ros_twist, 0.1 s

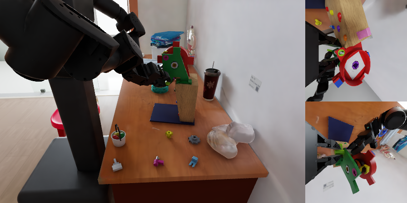R 392 -51 222, 64 57 -52, 70 -17 69, 20. L 412 18 211, 44 -83 35, -49 11 86, 38. Camera 307 -780 552, 3 86 -51, 100 -4 -1

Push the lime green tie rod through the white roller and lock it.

right_twist: {linear: {x: -0.005, y: 0.001, z: -0.009}, angular: {x: -0.18, y: -0.91, z: -0.01}}
right_gripper: {position: 0.000}
left_twist: {linear: {x: 0.000, y: 0.000, z: 0.000}, angular: {x: 0.00, y: 0.00, z: 0.00}}
left_gripper: {position: 0.040}
